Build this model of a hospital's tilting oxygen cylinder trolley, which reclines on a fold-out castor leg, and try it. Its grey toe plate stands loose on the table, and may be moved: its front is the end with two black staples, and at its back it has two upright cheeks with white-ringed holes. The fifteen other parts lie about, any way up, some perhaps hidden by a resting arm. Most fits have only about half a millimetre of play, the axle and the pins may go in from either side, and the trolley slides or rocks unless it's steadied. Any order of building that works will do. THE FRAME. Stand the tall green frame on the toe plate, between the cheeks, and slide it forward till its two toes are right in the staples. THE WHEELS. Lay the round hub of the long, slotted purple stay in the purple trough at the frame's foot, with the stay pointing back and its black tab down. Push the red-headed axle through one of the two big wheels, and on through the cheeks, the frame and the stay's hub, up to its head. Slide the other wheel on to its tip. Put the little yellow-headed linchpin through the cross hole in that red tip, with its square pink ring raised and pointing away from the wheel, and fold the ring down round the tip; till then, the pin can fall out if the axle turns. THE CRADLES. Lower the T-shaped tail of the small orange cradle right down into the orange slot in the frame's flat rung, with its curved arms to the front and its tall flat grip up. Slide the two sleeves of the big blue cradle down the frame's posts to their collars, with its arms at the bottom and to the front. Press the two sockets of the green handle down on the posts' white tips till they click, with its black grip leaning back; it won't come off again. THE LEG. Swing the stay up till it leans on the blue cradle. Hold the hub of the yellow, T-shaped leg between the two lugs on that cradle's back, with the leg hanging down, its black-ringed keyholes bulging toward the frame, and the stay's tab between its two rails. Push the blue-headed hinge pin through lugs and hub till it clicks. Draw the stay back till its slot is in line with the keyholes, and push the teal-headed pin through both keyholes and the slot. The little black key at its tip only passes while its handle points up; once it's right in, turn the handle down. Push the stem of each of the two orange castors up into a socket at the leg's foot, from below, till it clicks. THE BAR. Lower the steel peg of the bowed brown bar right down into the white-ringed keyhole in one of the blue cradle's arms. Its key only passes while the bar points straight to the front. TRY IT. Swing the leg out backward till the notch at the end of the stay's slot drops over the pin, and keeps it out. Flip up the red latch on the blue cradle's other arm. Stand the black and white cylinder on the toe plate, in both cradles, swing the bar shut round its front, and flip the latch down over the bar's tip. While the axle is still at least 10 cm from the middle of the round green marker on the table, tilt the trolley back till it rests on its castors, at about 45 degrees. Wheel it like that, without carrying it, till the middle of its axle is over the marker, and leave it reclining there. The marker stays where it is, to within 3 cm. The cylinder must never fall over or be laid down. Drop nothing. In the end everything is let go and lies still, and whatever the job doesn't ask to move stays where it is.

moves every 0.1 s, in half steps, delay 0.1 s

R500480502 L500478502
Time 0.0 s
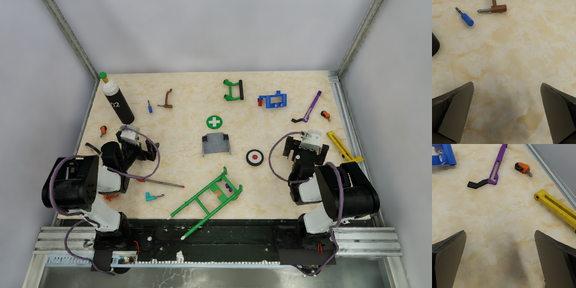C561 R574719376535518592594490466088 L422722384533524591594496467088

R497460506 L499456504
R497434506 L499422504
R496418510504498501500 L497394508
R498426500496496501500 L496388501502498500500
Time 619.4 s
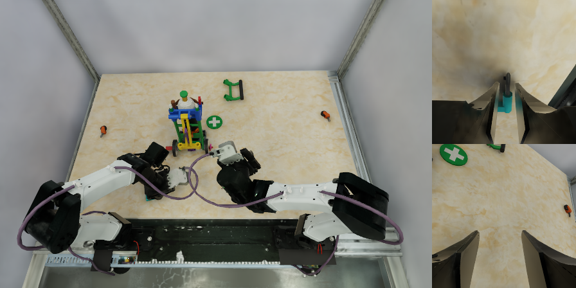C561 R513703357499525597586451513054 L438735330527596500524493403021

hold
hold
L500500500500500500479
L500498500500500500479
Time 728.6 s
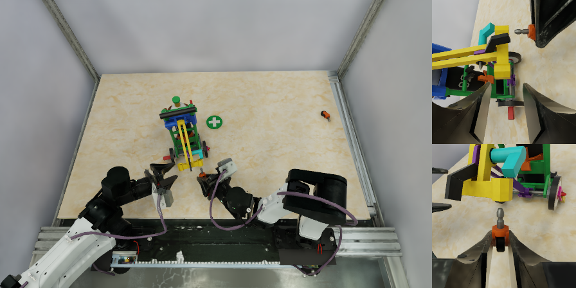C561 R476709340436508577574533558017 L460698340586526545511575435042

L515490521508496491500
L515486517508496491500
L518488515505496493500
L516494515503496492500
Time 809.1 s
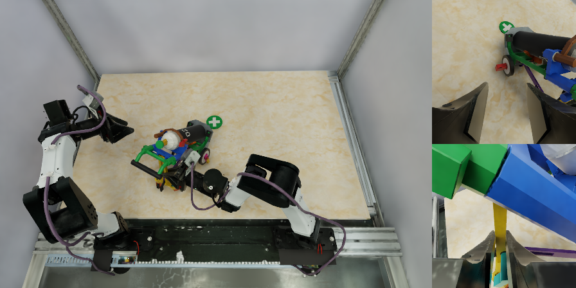C561 R445707344410491544541524588012 L419682375578528557563470429050

R543510582501510492490
R531510558501506492490
R527510547501504492490
R523510542501504492490
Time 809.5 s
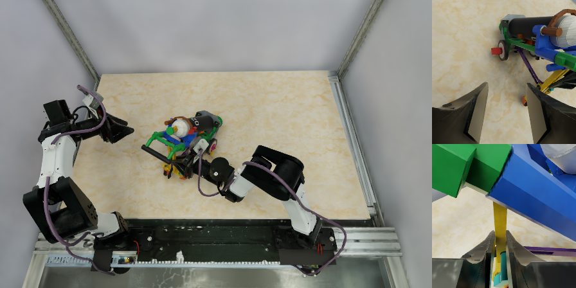C561 R451707356413491548545524586012 L419682375578528557563470429050

R525510545501504492490
R522510538501504492490
R523510542501506492490
R525512545501508492490
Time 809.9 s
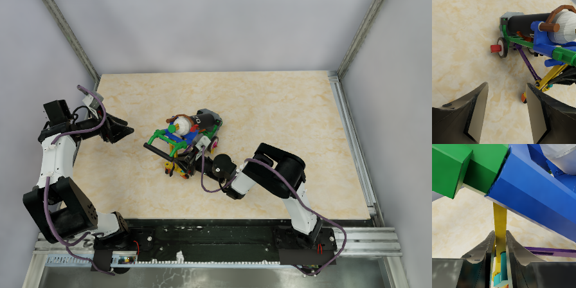C561 R452707357412491546543525587012 L419682375578528557563470429050

R525510547504508490490
R525510547504508490490
R524510549504510490490
R523512546502510490490
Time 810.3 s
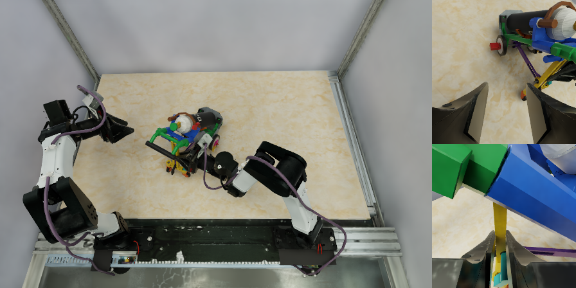C561 R453707359411491545542525587012 L419682375578528557563470429050

R521510544502510490490
R518510539504510490490
R518510537504510490490
R516510537504512490490
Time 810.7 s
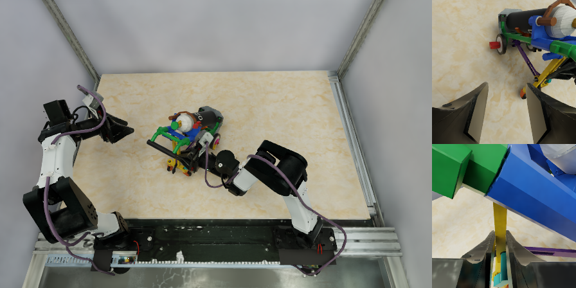C561 R454707360411491545541525588012 L419682375578528557563470429050

R516510537502512490490
R516510537502512490490
R514510535503510492490
R513508531503510492490
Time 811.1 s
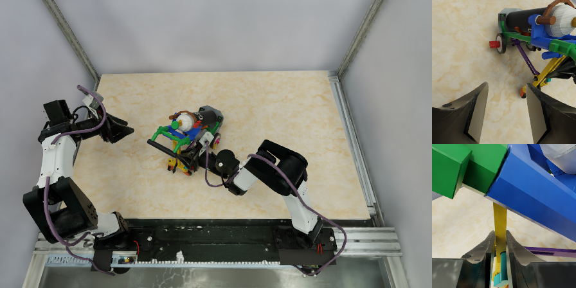C561 R454707360411491545542525587012 L419682375578528557563470429050

R513510529503510492490
R511510528503510492490
R512510526503508492490
R510510524503508492490
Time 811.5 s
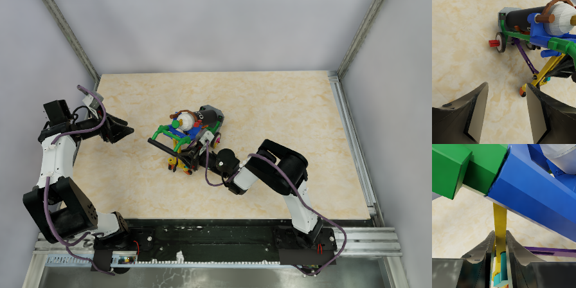C561 R454707361411491545542525587012 L419682375578528557563470429050

R511510522503508492490
R509510518503506492490
R506510511501506494490
R502508502
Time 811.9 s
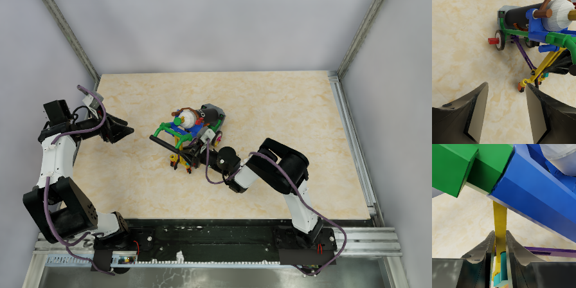C561 R456707365413491548545522586012 L419682375578528557563470429050

R498508498
R498508498
R498508498
R498508498
R498508498
R500508498
R500508498
R500508498
R500508500
R496508501500504500490
R489506502502506500490
R496506513502508500490
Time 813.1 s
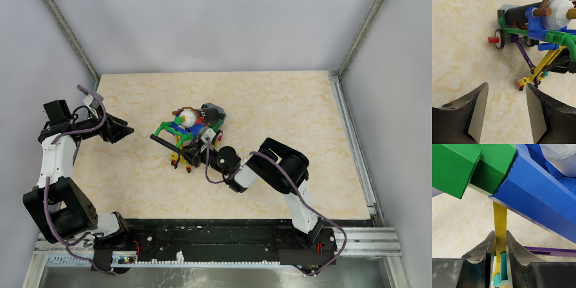C561 R456707365413491549546521586012 L419682375578528557563470429050

R501508520500508500490
R510510528
R520510536
R527510545
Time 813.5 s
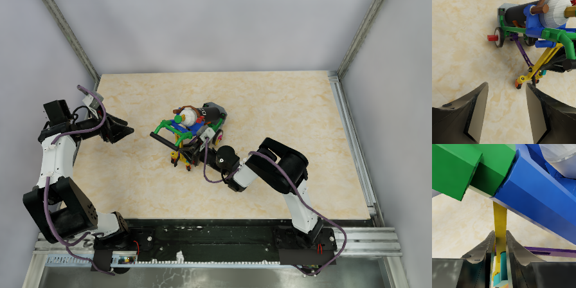C561 R456707367414491551549521585012 L419682375578528557563470429050

R532510552
R522510536
R514510523
R505510509500492502490
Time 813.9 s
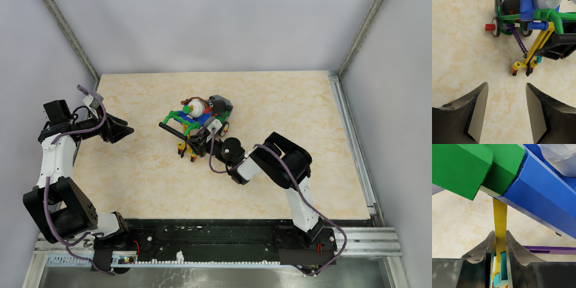C561 R464707378418492557554520581012 L419682375578528557563470429050

R502510502500488502490
R496510497500488502490
R498510498498488502490
R500510500498490502490
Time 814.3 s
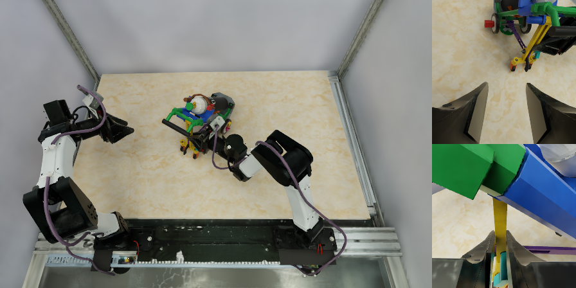C561 R464707379417491555553520583012 L419682375578528557563470429050

R502510502498492502490
R503510507498492502490
R505510507498494502490
R502510502498492502490
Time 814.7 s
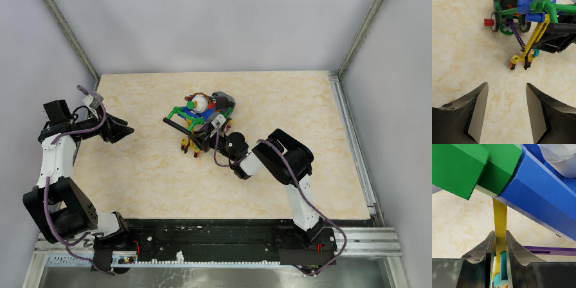C561 R465707382416491554552520583012 L419682375578528557563470429050

R499510496498492502490
R495510491498492502490
R492510488498492502490
R492510488498492502490
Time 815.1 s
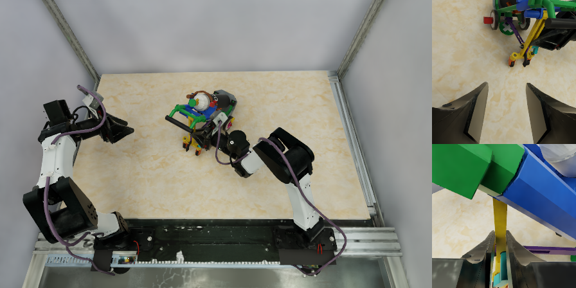C561 R466707383417491555552520583012 L419682375578528557563470429050

R492510488498492502490
R492510488498492502490
R492510488498494500490
R494510489
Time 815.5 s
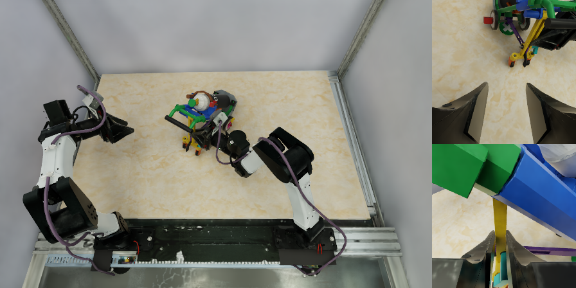C561 R466707383416491554551520583012 L419682375578528557563470429050

R495510491
R497510491
R497510491
R497510491
R497510491
R497510491
R497510491
R497510491
R497510493
R497510493
R497510493
R497510491
R497510491
R497510493
R497510493
R497510493
R497510493
R497510493
R497510493
R497508493
R499506494
R499504494
R497502493
R497502493
R497500493
R497500493
R497500493
R495500493
R497500493
R497500493
R499500496
R499500496
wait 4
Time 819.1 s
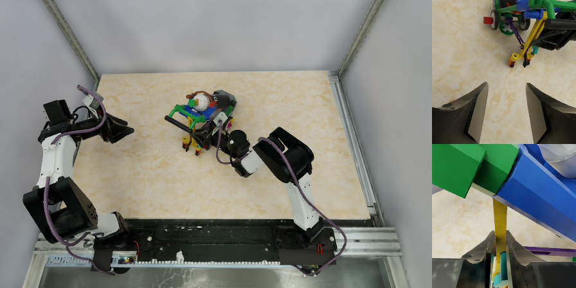C561 R466707383416491553551520584012 L419682375578528557563470429050

hold
R500500500498500500537
R500500498498500500537
R500496500500500502533
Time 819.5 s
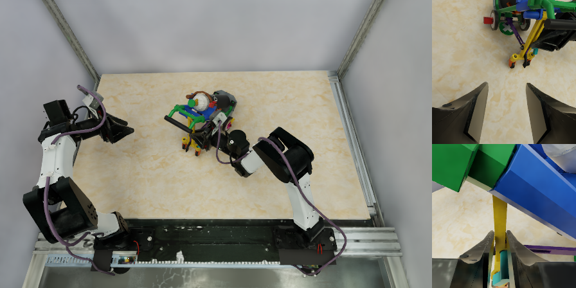C561 R466712382415498552550523583045 L419682375578528557563470429050

R499466506511502510500
R501464508511502510500
R499464506511502510500
R499464506511502510500
R499466506511502510500
R499466506511502510500
R499466506511502510500
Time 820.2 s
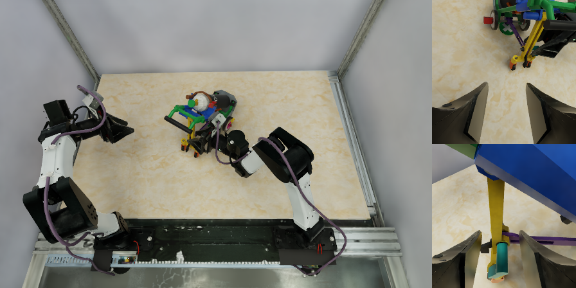C561 R466712382415498552550523583047 L419682375578528557563470429050

R499468506509502510500
R499474504507502507500
R499482504505500505500
R500488502
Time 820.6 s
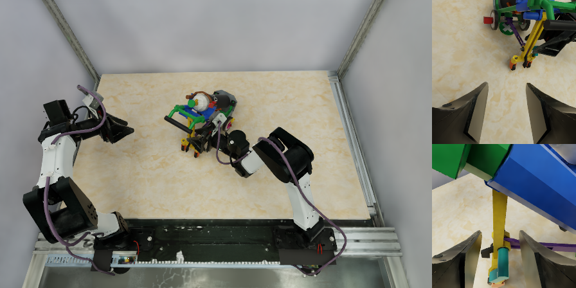C561 R466709382415493552550521584047 L419682375578528557563470429050

R500494502
hold
hold
hold
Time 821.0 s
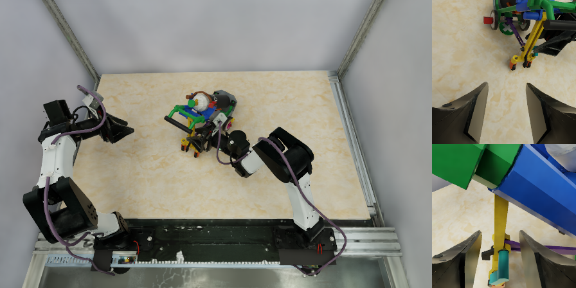C561 R466708382415492552549521584047 L419682375578528557563470429050

R507498497
R513498492
R523498486
R528496478
R543484473
R552468466506498503500
R562446460507498505500
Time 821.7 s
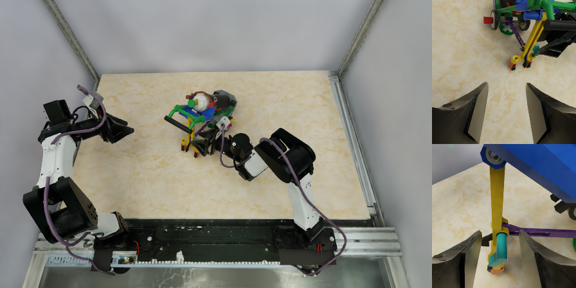C561 R471712379415496553551522583047 L419682375578528557563470429050

R562432458507496505500
R553418460507496505500
R547412461505496505500
R543422463
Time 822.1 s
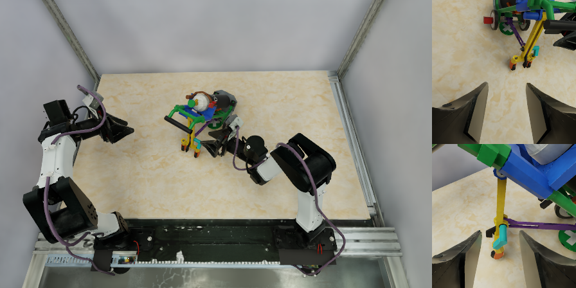C561 R480701374416490553551520584047 L419682375578528557563470429050

R543440461492494497500
R540460464489494492500
R536476467486494489500
R521506473484496489500
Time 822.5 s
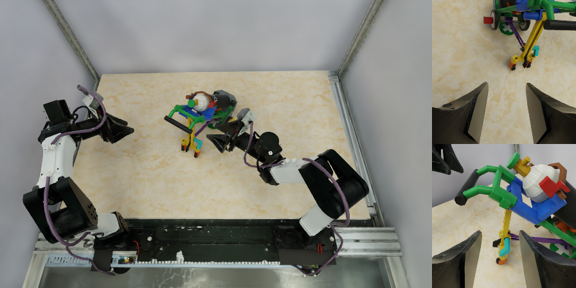C561 R487684371416484553550517585047 L419682375578528557563470429050

R509530481482496489500
R500546486482496489500
R500546490483496491500
R500538490487496494500
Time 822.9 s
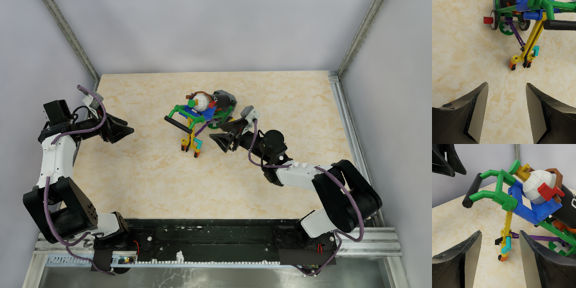C561 R489683369416487553550518585047 L419682375578528557563470429050

R500532490489496494500
R499528492491496494500
R499518496494498497500
R500510498
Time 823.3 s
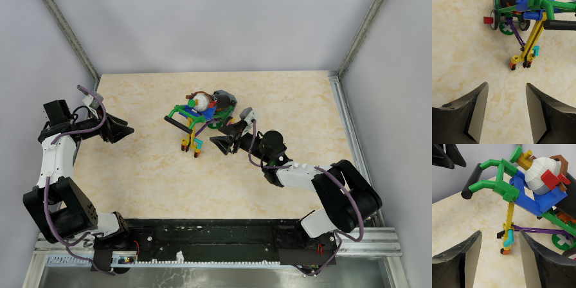C561 R489686368415491552549520585047 L419682375578528557563470429050

R500504500
hold
hold
hold
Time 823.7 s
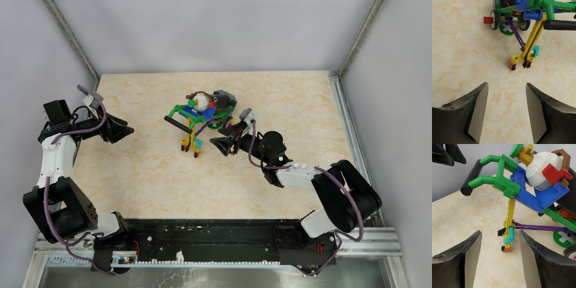C561 R489687367415492552549521584048 L419682375578528557563470429050

hold
R500496502
R500494500
R500494500
R500494500
R502494502
R502496502
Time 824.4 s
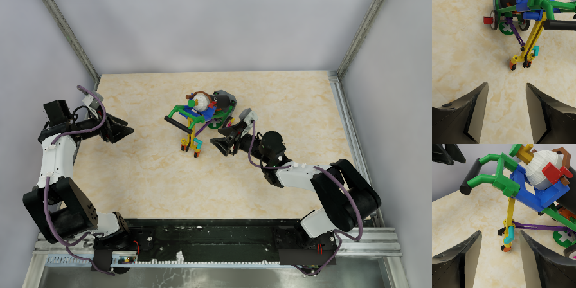C561 R489687368415492552549521584048 L419682375578528557563470429050

R500496502
R500498500
hold
hold
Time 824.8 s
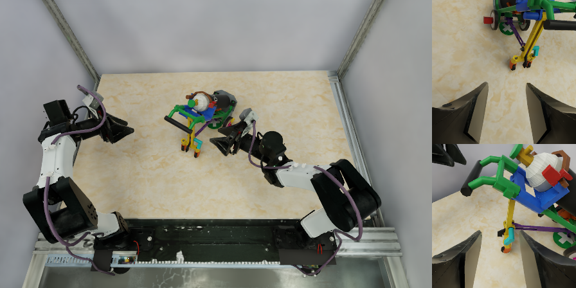C561 R489687368415491552549521585048 L419682375578528557563470429050

hold
hold
hold
hold
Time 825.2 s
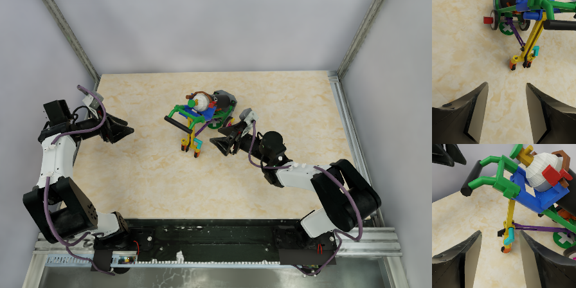C561 R489687368415491552549521585048 L419682375578528557563470429050

hold
hold
hold
hold
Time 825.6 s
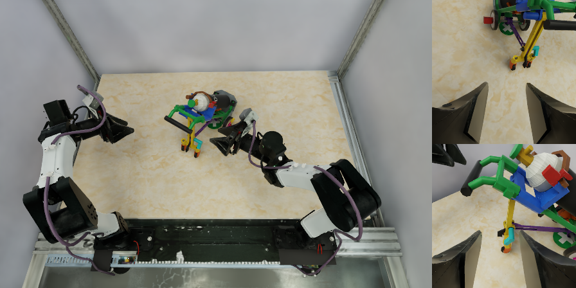C561 R489687368415491552549521585048 L419682375578528557563470429050

hold
hold
hold
hold
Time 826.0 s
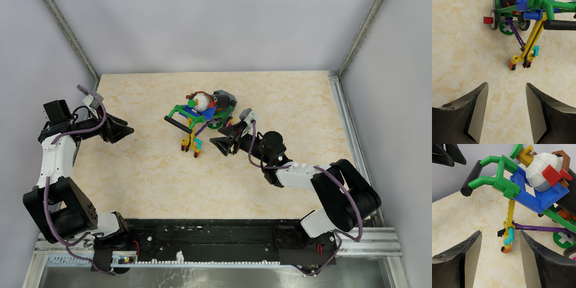C561 R489687368415491552549521585048 L419682375578528557563470429050

done
